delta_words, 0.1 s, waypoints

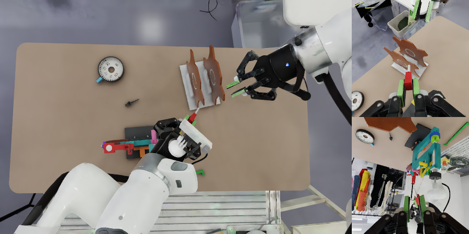R 193 637 127, -69 66 -31, 50 12 -86, 15. L 74 657 40, 44 65 62, 79 6 -62, 11. Camera 1020, 6 99 8, 100 -6 0

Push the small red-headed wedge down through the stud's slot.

R right 3 up 2 near 1 tipaway 3 cw 13 tipright 11 open 1 L left 43 down 7 near 28 tipnear 12 ccw 11 tipleft 4 close 11
